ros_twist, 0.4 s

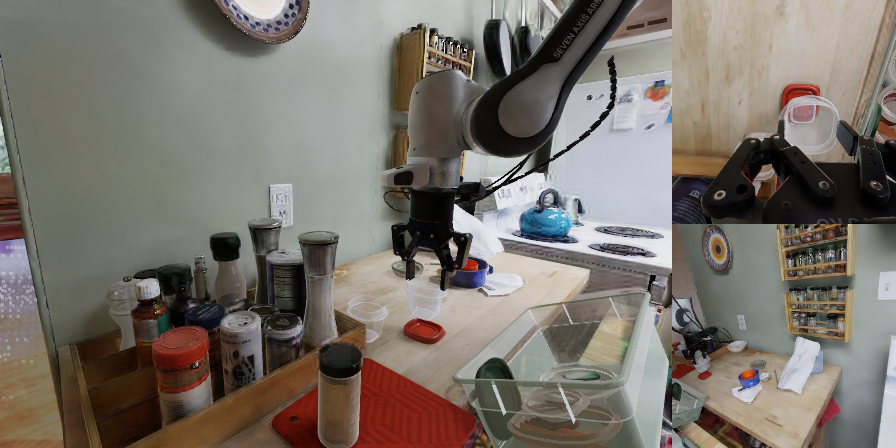R 348 276 106, 0 -1 -100, -99 -11 0, 63. Camera 57 756 318, 73 -65 -20, -66 -75 1

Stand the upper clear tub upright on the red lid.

twist: {linear: {x: 0.001, y: -0.001, z: 0.000}, angular: {x: 0.00, y: 0.00, z: 0.00}}
gripper: {position: 0.062}
